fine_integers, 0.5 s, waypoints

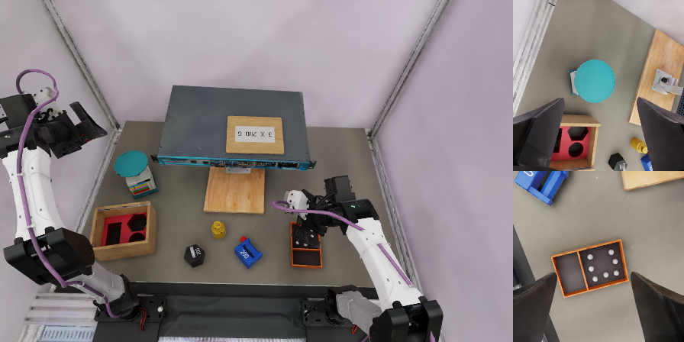R 219 -202 161, 24 58 -78, 96 -25 11, 88. L 394 428 333, 78 -1 -62, 30 -87 39, 88. Camera -140 -46 964, 57 -1 -82, 2 -100 3
21851,-20203,16106,-21034,-16904,-8228,8800,39381,42763,33255,25583,6623,12301,8800

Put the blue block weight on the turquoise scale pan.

18192,-8605,10245,-14950,-23393,-4250,8800,39382,42762,33258,25582,6622,12301,8800
